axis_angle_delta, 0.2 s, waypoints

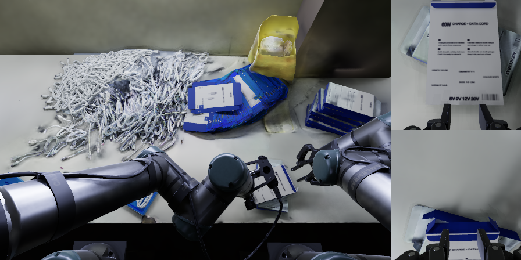R 281 -335 65, -12 41 -91, -96 -27 1, 35. L 233 -162 62, 10 -35 -93, -96 -27 0, 35. Camera 69 -1 768, 47 1 -88, 1 -100 -1

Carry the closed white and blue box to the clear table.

right position: 0.0 0.1 -2.5; rotation: -0.94 -0.35 0.00 3.2; gripper: 3.5
left position: -0.1 0.5 -2.5; rotation: -0.72 -0.69 -0.12 0.2; gripper: 3.5
